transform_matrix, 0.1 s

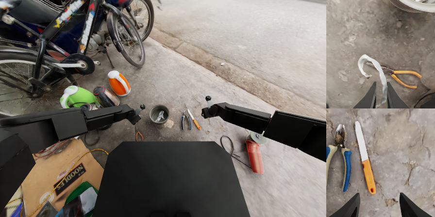R 507 -280 150, 25 4 -97, 19 -98 1, 50. L 468 225 127, 6 -5 -100, -70 -71 0, 12. Base. Camera 217 24 752, 49 1 -87, 0 -100 -1
right matrix: 0.949 0.190 0.253 0.507 0.185 -0.982 0.043 -0.280 0.257 0.006 -0.966 0.150; gripper: 0.050
left matrix: 0.710 -0.702 0.060 0.468 -0.700 -0.712 -0.055 0.225 0.081 -0.003 -0.997 0.127; gripper: 0.012
base: 0.000 0.000 0.000

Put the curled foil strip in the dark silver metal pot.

right matrix: 0.948 0.190 0.253 0.507 0.186 -0.982 0.041 -0.281 0.257 0.008 -0.966 0.150
left matrix: 0.701 -0.711 0.062 0.477 -0.707 -0.703 -0.069 0.192 0.093 0.005 -0.996 0.132; gripper: 0.008
base: 0.000 0.000 0.001
